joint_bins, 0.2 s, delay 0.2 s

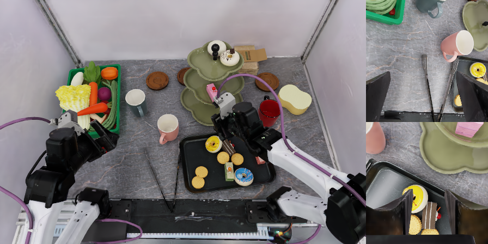R joints 33 65 38 -7 1 -7, 284 -120 156, 70 46 -54, 60 -80 9, 45. L joints -9 26 47 -55 -3 -34, 176 267 230, 83 -8 -55, 22 -87 45, 92. Camera -167 -26 940, 50 5 -86, 2 -100 -5

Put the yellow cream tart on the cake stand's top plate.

133 129 121 133 128 127 235 128 128 128 128 128 128 253
